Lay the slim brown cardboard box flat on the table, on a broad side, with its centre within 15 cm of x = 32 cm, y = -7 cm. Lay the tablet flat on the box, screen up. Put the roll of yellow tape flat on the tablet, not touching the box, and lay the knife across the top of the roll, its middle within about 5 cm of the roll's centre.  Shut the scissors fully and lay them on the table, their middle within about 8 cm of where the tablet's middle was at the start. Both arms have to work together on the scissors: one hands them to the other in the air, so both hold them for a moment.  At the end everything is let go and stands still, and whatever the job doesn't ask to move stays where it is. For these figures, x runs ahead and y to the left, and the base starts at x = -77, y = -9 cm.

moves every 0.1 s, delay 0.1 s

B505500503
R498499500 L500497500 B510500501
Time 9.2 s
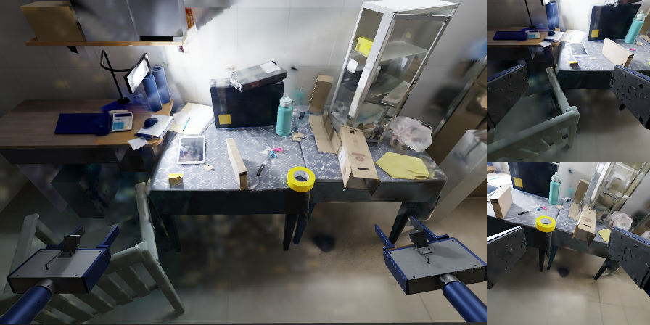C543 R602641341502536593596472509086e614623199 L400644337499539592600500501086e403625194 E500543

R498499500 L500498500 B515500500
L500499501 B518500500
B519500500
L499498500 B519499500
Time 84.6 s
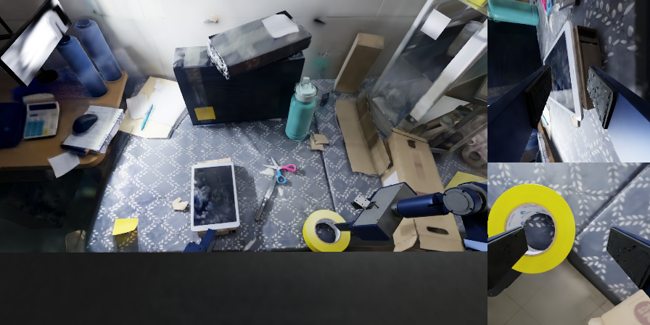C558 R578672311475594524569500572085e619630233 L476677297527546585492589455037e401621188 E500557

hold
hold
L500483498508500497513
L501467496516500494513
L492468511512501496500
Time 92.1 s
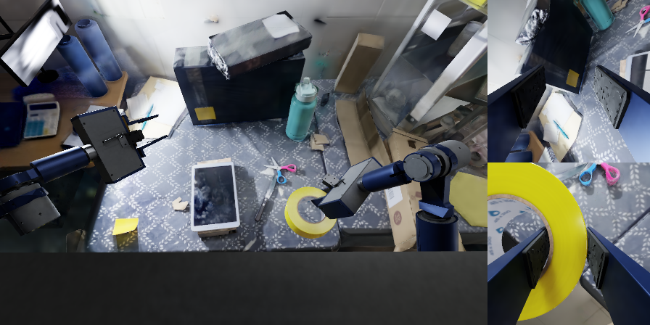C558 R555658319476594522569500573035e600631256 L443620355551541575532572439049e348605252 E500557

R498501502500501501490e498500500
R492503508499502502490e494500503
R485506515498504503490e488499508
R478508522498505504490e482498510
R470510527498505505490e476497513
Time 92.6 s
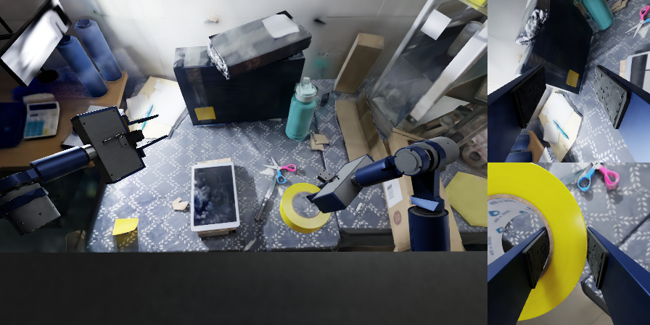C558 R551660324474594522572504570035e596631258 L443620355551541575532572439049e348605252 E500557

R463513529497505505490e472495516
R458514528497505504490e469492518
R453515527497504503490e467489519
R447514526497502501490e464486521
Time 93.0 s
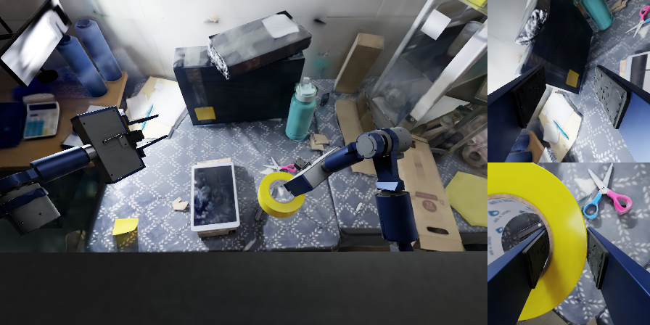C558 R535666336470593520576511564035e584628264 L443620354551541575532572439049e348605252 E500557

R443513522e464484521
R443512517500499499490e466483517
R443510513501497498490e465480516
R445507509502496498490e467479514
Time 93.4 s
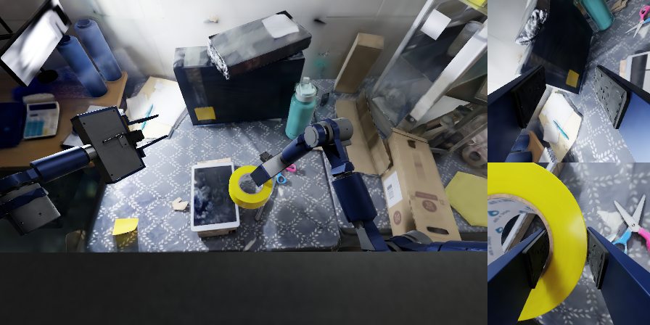C558 R511672344471594519576511564035e570621272 L443620354551541575532572439049e348605252 E500557

R450505504502495497490e471480512
R454503502503495496490e473479511
R461501501504495496490e477482508
R469499500504495497490e482485505
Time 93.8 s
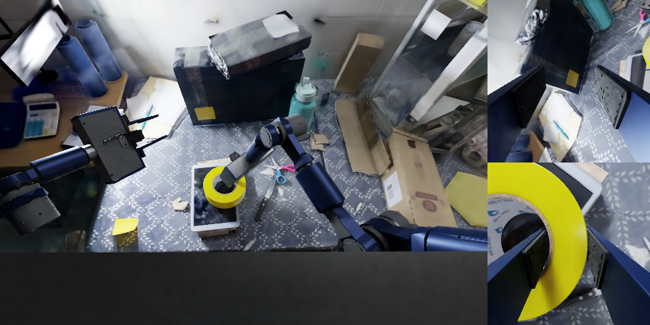C558 R491675346474595520572505569035e558613277 L443620354551541575532572439049e348605252 E500557

R478500498503496498490e487490503
R487500499502498499490e492494501
R495499500e497498501
hold
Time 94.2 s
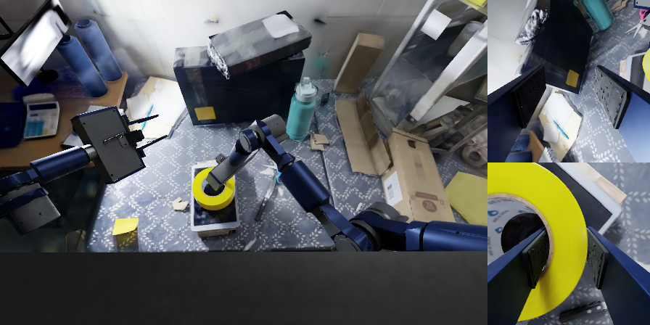C558 R483675345476594523569500573035e553609278 L443620354551541575532572439049e348605252 E500557

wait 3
R500502500
R500504500
R500505500
R500505500
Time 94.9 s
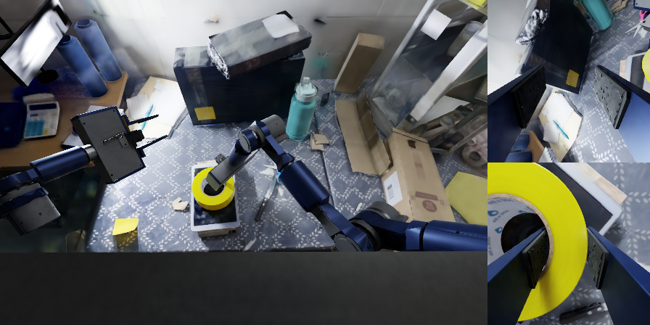C558 R483675346476594523569500573035e553609278 L443620354551541575532572439049e348605252 E500557

R500505500
R500503500
R500503500
R500503500
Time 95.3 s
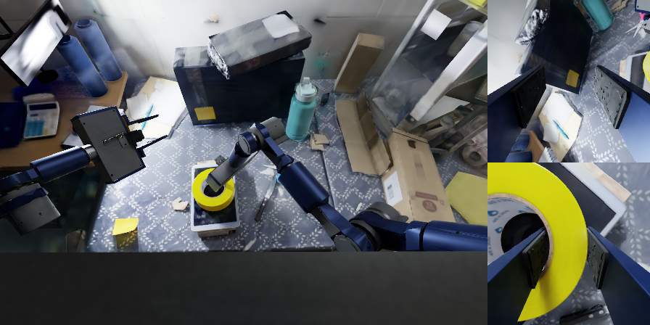C558 R483677345476594523569500573035e553609278 L443620354551541575532572439049e348605252 E500557

R501504500
R500504500
R500504500
R501504500
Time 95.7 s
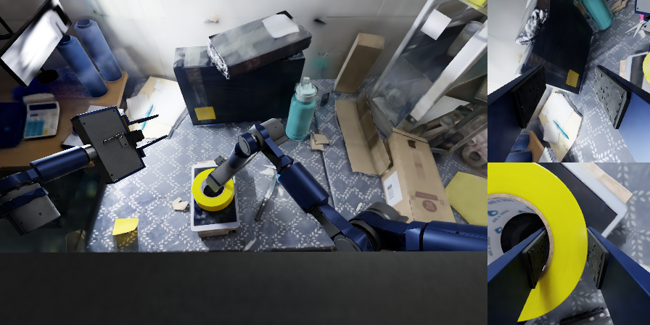C558 R482678346476594523569500573035e553609278 L443620354551541575532572439049e348605252 E500557

R501504500
R500504500
R500500500
R500500500
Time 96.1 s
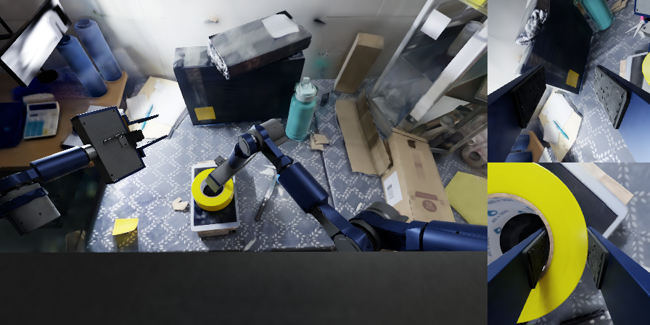C558 R482678346475594523569500573035e553609278 L443620354551541575532572439049e348605252 E500557

hold
hold
hold
R501501500500500500524
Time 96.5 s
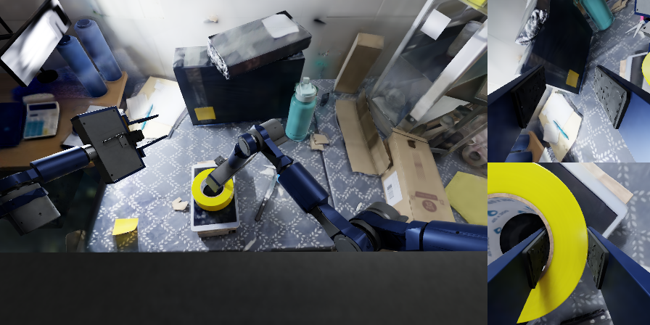C558 R482678346475594523569500572035e553609278 L443620354551541575532572439049e348605252 E500557

R500501500500500500524
R500500500500500500515
hold
hold
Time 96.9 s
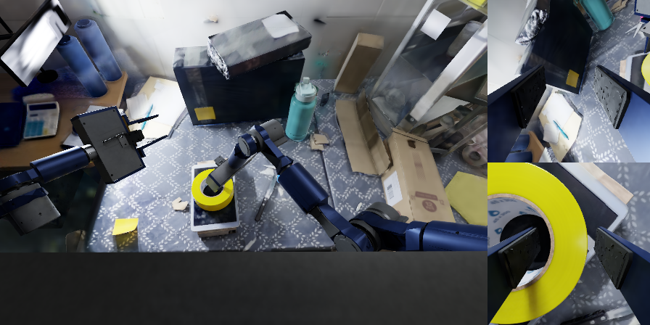C558 R482678346475594524569500572058e553609278 L443620354551541575532572439049e348605252 E500557

hold
R500487500
R500473500
R500468500
R499468500
R507473497499506499500
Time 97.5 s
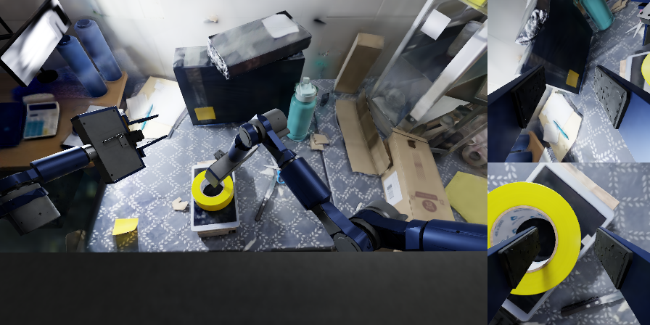C558 R482668346475594523569500572058e552608278 L443620354551541575532572439049e348605252 E500557

R515479493498512499500
R518481492498514500500
R517482491498515500500
R517481491498515499500
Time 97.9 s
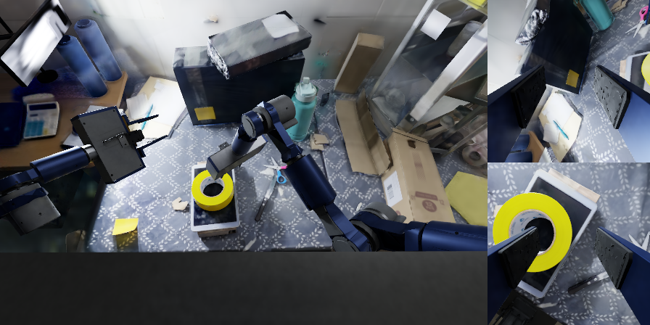C558 R488658344480595525581501559058e551608277 L443620354551541575532572439049e348605252 E500557

R517481491497515499500
R510489495498508500500
R502498499
hold
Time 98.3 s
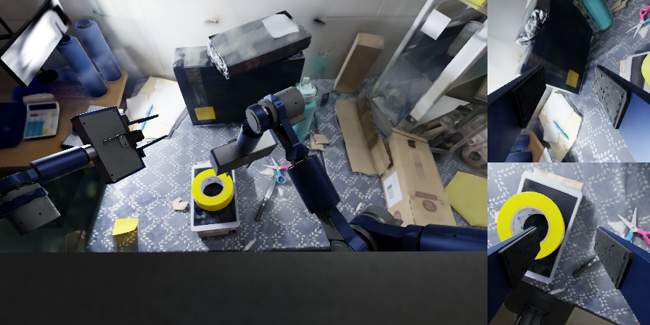C558 R494652341485596525589502545058e550609276 L443620354551541575532572439049e348605252 E500557

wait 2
R502503499500502500500e500501499
R507509497498508500500e502504497
R513517495497515500500e504506495
R519525493496520499500e506510492
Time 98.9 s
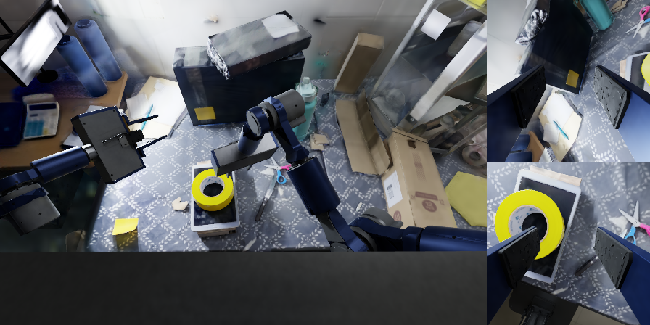C558 R495654340486596524593504537058e551610275 L443620354551541575532572439049e348605252 E500557

R524531490495523499500e507512490
R526532489495526499500e509513489
R528534486495528499500e509513488
R527530486497526499500e509512487
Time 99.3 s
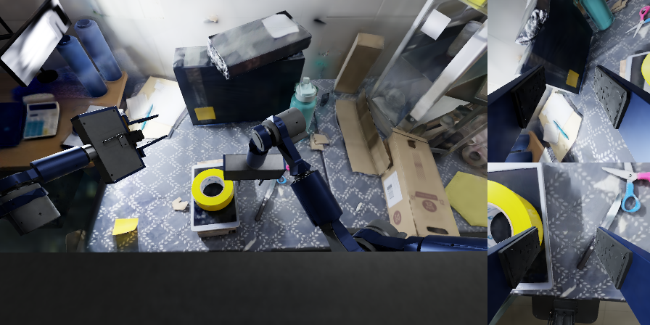C558 R505667335496598521600504500058e554614271 L443620354551541575532572439049e348605252 E500557

R526530485497524498500e509512487
R522525487498521498500e507509490
R517518489499516498500e505507492
R511511493499509499500e503504495
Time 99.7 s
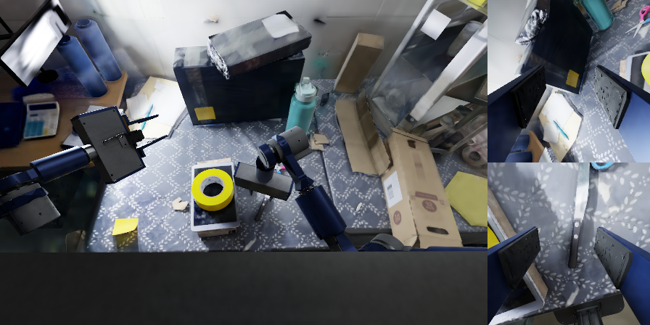C558 R515678330505598517594501466058e557619266 L443620354551541575532572439049e348605252 E500557

R504504498499503500500e501501499
hold
hold
hold
